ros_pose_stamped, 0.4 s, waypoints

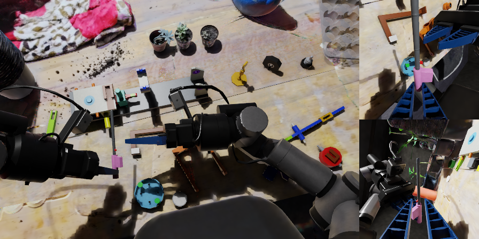R 331 68 163, 10 99 7, 28 4 -96, 22. L 271 125 157, -13 -62 -77, -28 -73 63, 13. Camera 144 -7 841, 30 -6 -95, -21 -98 0
right_pose: {position: {x: 0.3308, y: 0.0684, z: 0.1635}, orientation: {x: -0.678, y: -0.061, z: -0.141, w: 0.719}}
right_gripper: {position: 0.0218}
left_pose: {position: {x: 0.2708, y: 0.1250, z: 0.1566}, orientation: {x: 0.929, y: -0.154, z: -0.015, w: 0.337}}
left_gripper: {position: 0.0126}

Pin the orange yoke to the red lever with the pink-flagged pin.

right_pose: {position: {x: 0.3325, y: 0.1073, z: 0.1662}, orientation: {x: -0.679, y: -0.051, z: -0.142, w: 0.718}}
right_gripper: {position: 0.0208}
left_pose: {position: {x: 0.2709, y: 0.1249, z: 0.1568}, orientation: {x: 0.929, y: -0.153, z: -0.016, w: 0.337}}
left_gripper: {position: 0.0000}
